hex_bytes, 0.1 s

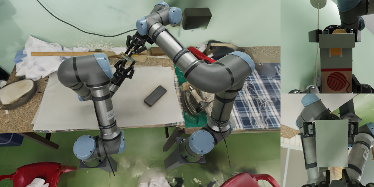R -58 661 632, -60 46 -65, 73 0 -68, 23. L -48 734 651, 59 -51 62, 72 -1 -69, 48. Camera 1078, 1 87 50, 100 -1 0

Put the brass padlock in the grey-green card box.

800800800800800800907800800800800800800EA2
